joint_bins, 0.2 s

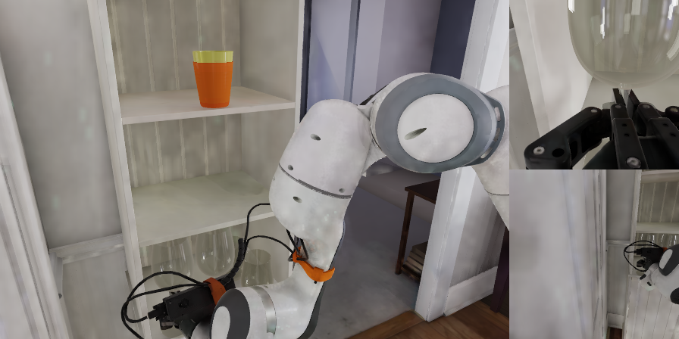R joints 25 34 11 -126 -137 108 -16, 629 264 85, 99 -10 -13, -10 -99 -3, 8. Camera 23 559 631, 70 -62 -35, -66 -75 0

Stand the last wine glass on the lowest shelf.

127 128 129 128 128 128 127 2
